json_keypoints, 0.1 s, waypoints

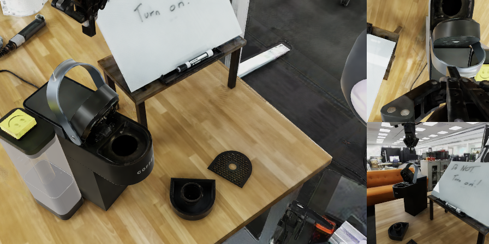R 645 3 502, 9 6 -99, -3 100 6, 0. Camera 188 381 923, 36 -53 -77, -83 -56 0
{"arm": {"points": [634.8, -4.1, 621.8, 645.5, -6.6, 501.9, 644.8, 13.4, 503.0]}}

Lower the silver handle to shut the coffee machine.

{"arm": {"points": [688.6, 22.7, 620.1, 703.1, 10.8, 501.2, 703.3, 30.9, 500.9]}}
